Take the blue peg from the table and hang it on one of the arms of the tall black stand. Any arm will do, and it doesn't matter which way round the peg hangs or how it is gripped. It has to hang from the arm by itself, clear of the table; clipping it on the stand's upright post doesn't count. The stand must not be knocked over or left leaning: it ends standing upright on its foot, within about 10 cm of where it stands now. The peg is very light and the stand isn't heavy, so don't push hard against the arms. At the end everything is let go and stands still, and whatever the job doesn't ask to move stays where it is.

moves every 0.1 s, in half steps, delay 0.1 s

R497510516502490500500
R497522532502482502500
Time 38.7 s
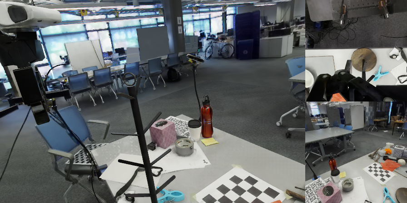C518 R438533338501600495450504586086e343477271

R495542563504466502500
R493558589508454501500
R495576609510442503500
R494584619510436503500
R498590623510432505500
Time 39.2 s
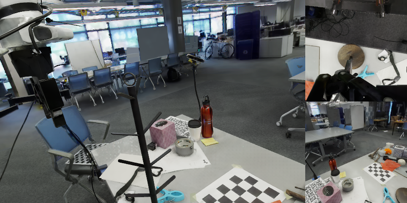C518 R437542352501600499429501571086e349474271

R502594622510430505500
R506596622510430505500
R512598619510430505500
R516598617511430507500
R519600615513430507500
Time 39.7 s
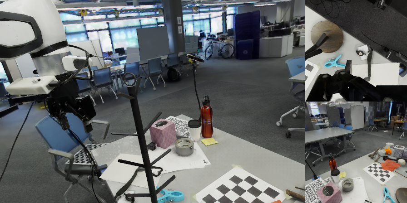C518 R438560373499600504406498533086e365467279

R527602612513430507500
R533602612511430507500
R541604611511432507500
R547606611511432507500
R555610606510430505500
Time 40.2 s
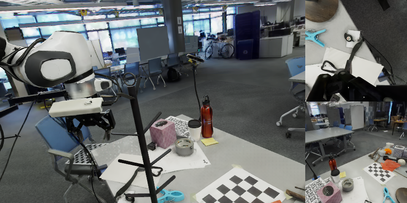C518 R442581392492599508401493486086e384463300

R561612603510430505500
R568616595512430505500
R576616590512430505500
R585618579512432503500
R592618571512432503500
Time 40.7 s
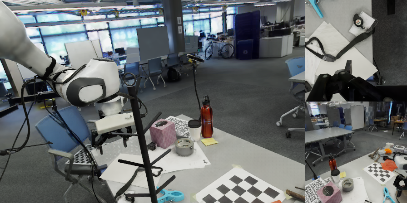C518 R450600404485598509415492448086e399468321

R601618556512432503500
R608616545512430503500
R613612533514430505500
R614608523514432505500
R611596507515434507500
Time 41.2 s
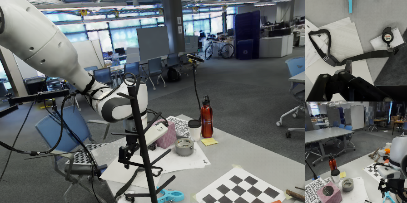C518 R468622408481598506445494417086e415481337

R606584495513436507500
R593566488511444507500
R583550485508450505500
R561532489506462505500
R544520494504470504500
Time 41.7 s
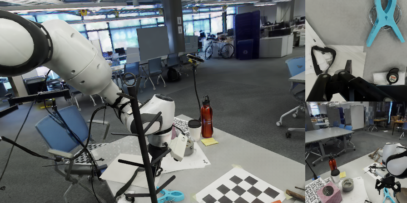C518 R485636403476597504476499403086e429494342

R526508502504480504500
R513500507502488502500
R507494507502492502500
R504494506500494502500
R504494502
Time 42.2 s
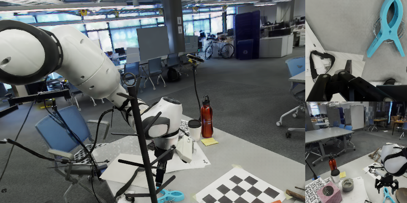C518 R487637403476597504481500402086e432497342

R504494502
R504496502
R504498500
hold
hold
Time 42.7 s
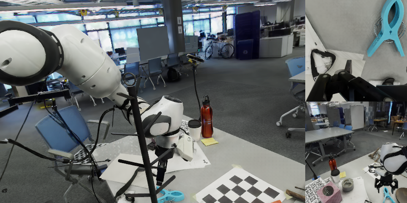C518 R488636403475597504483499401086e433497341

hold
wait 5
R500518476
R500534456
R500536452
R497548460
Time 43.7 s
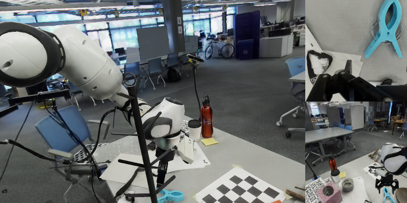C518 R487640399473596503483498401086e434499341

R494550476
R489550489
R490540495
R492536499
R494530500
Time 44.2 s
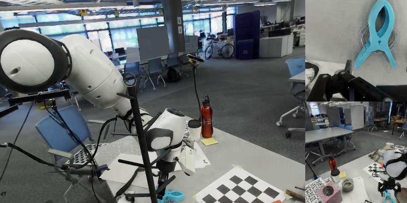C518 R486647396473596502483498401086e436501341

R496526500504500496500
R496524500504500496500
R496524500504502496500
R498524500504502496500
R496524500504502496500
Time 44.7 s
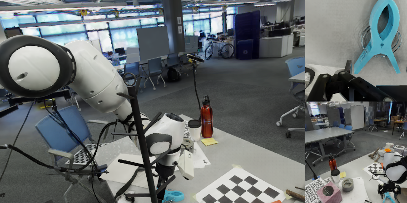C518 R485651396473596502484498401086e437503342

R498518502
R500512502
R502506502
R504504502
R504504502
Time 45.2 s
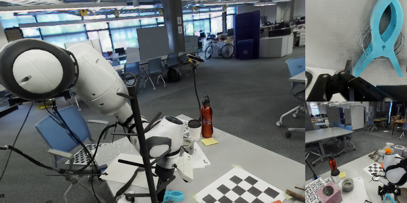C518 R484653397473596503484498401086e438504343

hold
R498502498
R496500498
R496498498
R496498500
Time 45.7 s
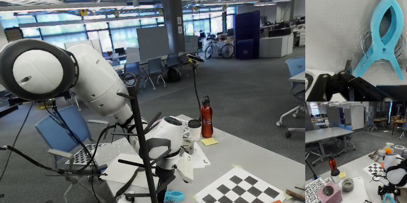C518 R485654396475597504483499401086e438504342

R498496500
R498496500
R500496500
R500496500
R500492500500500500460
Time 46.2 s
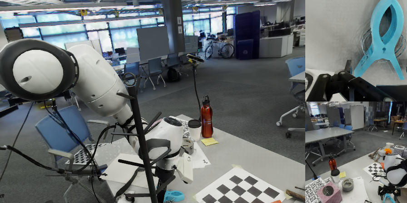C518 R485654397475597504483500401085e438504342

R500490500500500500460
R502490500500500500460
R502488500500500500460
R500490498500500500460
R498492496500500502460
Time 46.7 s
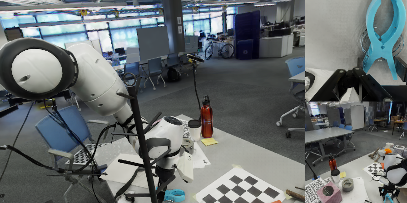C518 R485653397475597505483500401045e438504342

R496492496498500502460
R496492494498500502464
R496494494498500502474
R494494495498500502479
R494494495498500502479
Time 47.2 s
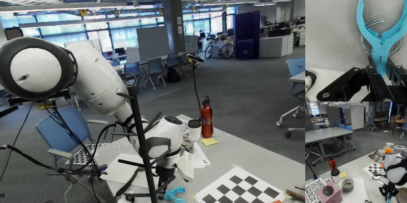C518 R486652397475597505483501402020e437504342

R494494495498500502479
R494494495
R496494496
R496494496
R498494498
R498496498
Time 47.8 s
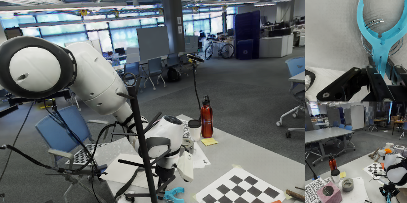C518 R485652397475597505483500401020e437503342

hold
hold
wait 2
R498482506498502498490
R495462512496506496490
R488434525489520491490
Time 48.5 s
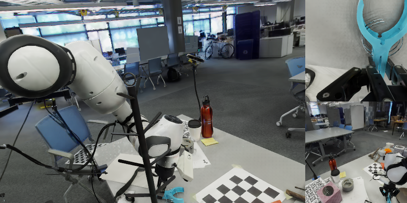C518 R485650397474597505482500402020e435501342

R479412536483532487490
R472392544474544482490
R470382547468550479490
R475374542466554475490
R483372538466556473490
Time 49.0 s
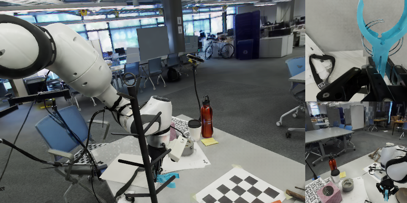C518 R480632406482598498457490410018e425492343

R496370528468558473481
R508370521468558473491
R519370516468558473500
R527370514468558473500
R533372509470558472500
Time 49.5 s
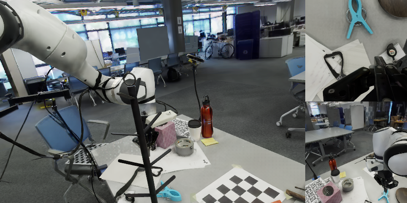C518 R478604410492598481424482437000e413484344

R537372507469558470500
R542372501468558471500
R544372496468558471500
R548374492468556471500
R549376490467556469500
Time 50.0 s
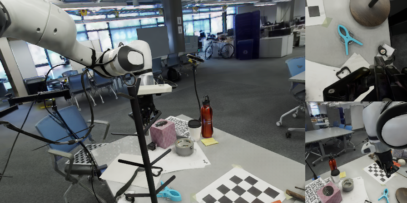C518 R482581407494594467407483469000e410483344

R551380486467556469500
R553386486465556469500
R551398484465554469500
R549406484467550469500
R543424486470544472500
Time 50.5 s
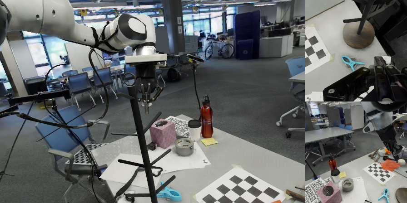C518 R487557398491587452400492506000e412485346

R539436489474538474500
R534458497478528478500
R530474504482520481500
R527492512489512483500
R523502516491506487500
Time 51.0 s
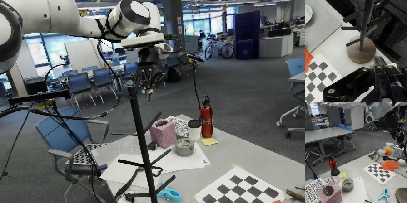C518 R489546394487583445403501525000e416490349

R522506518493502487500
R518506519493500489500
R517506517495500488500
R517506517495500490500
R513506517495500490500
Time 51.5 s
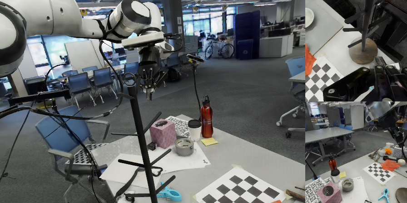C518 R490547394488582444403503525000e417492351

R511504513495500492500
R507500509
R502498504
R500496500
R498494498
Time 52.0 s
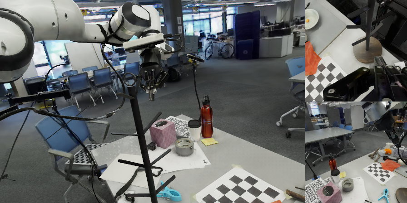C518 R492548396491581442404508525000e417495353

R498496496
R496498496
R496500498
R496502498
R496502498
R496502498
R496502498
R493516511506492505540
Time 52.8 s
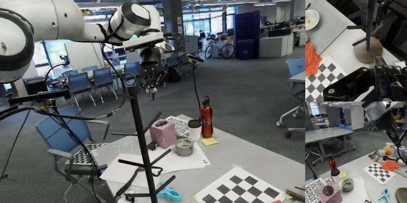C518 R492547396491581442404508525001e417495353

R488530523513484507540
R483558541521472510540
R476582554529462514540
R470606555536454517540
R464620551540450521540
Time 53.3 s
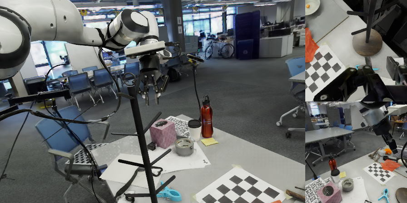C518 R491558403497586449401502510039e415492351

R461630541544448523540
R461632533544446524538
R462634523546446524529
R465632519546446524520
R471632512546446524511
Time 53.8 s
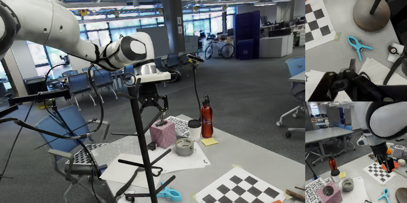C518 R487584412499595469403491476084e412486347

R477630508546446522500
R484630503546448522500
R488628499546448520500
R498628494546448520500
R507630489546448518500
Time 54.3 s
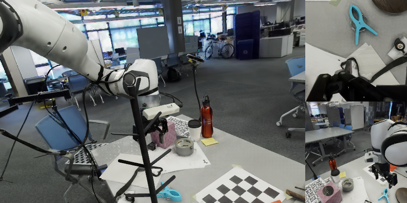C518 R483612411490599493421488440086e418486342

R519626484543450517500
R526620480543452517500
R532602479537460513500
R534584479533466511500
R533558487525478506500
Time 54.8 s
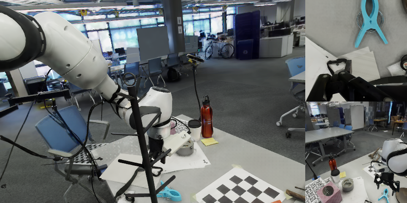C518 R486632404479597508442494419086e428491339

R530540498518488503500
R523520510514496499500
R520508518512500499500
R518502523510500497500
R518502521510500497500
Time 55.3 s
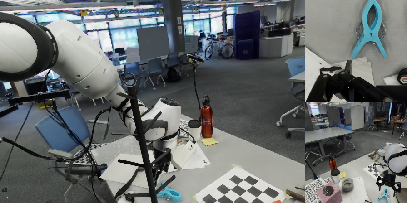C518 R487636402477597510445496417086e433494338

R519502516510500497500
R519504514510502499500
R517504511508502499500
R513504507
R506504505
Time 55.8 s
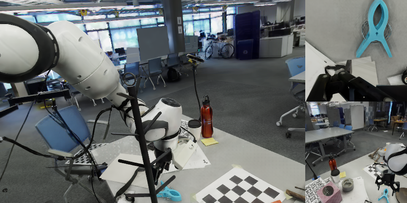C518 R489636404478597514444500417086e433495338

R500502504
R498500504
hold
hold
hold
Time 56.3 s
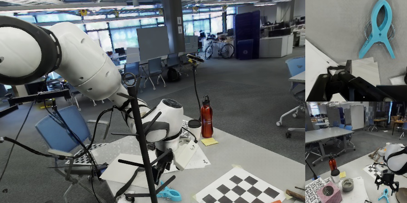C518 R489636404478597515444500417086e435496338

hold
R493526493
R489548491
R487564487
R487554489
R487548493
R488536499
R490530503
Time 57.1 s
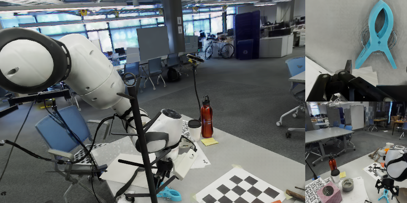C518 R487647403478597514444500417086e437500340

R492526505
R494524504
R496522504
R496522504
R496522504
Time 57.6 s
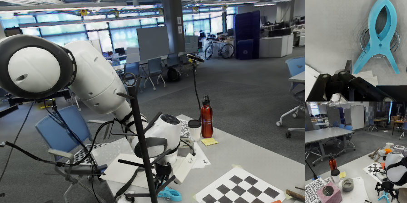C518 R486651403478597514444500417086e438503341

R496520504
R498514504
R500508504
R502504504
hold
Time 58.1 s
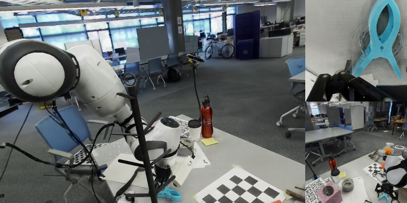C518 R485653404478597514444500417086e439504341

hold
hold
hold
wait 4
R500498500500500500460
R500498500500500500460
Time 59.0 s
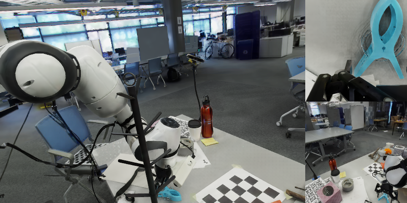C518 R485653404478597514444500417083e439505341

R500496498500500500460
R500494498500500500460
R500494496498500500460
R498494494498500500460
R496494494498500502460
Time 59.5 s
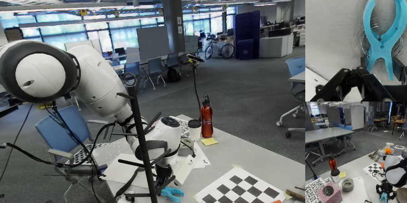C518 R486653405479597515444501417035e439505341

R495494492498500502465
R495494492498500502474
R493494493498500502479
R493494493498500502479
R493494493498500502479
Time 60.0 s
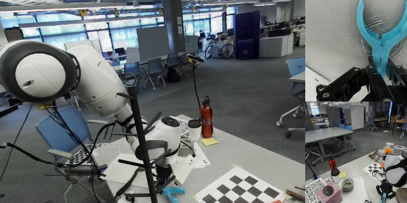C518 R486653405479597515444501417020e439505341

R493494493
R493494493
R493494493
R493494493
R495494492
R496494494
R498494496
R500496498
hold
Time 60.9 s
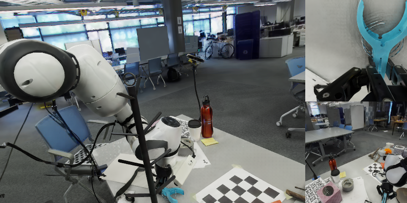C518 R485652404478596514444500417020e439504341

hold
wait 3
R498480504498502498490
R495458508
R488420521487516493490
R481390532477530490490
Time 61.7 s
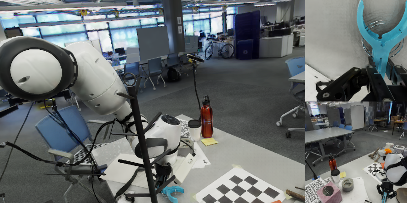C518 R486648405478597514442499418020e435500341

R477362538467540485490
R475346540462546481490
R483338532460550479490
R492336521460554479490
R507338507460554477490
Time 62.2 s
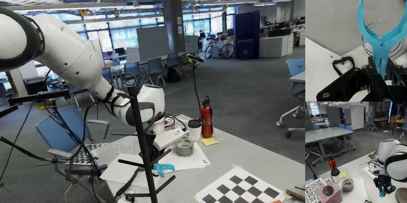C518 R481621412489599497422489439020e421489343

R520340502460556477490
R528344496460556477490
R534346493460554477490
R537348487460554477490
R541350485460554475490
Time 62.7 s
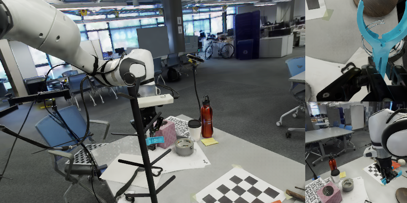C518 R483586408494596472404487476020e412482342

R542352478460554475490
R544354476460552475490
R544366474462550475490
R546380476462548475490
R541406481466540479490
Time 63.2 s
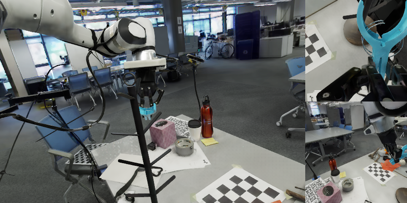C518 R487559398492589455400495508020e412483343

R535424485468534481490
R530452498474524482490
R526470504481518486490
R523490514487510487490
R520502518491504491490
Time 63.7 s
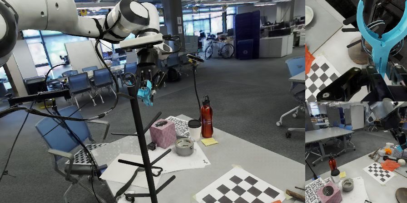C518 R489547392488583445403503525020e415488347

R518508521495502492490
R518510521495500492490
R516510521497500492490
R516510521497500492490
R514508519498500494490
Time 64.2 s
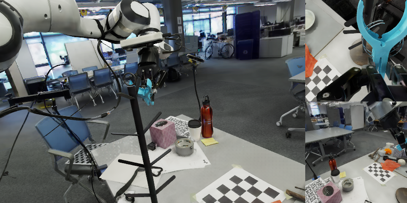C518 R490547393489582444403505526020e416490349

R511504515
R507500509
R504496506
R500494500
R498494498
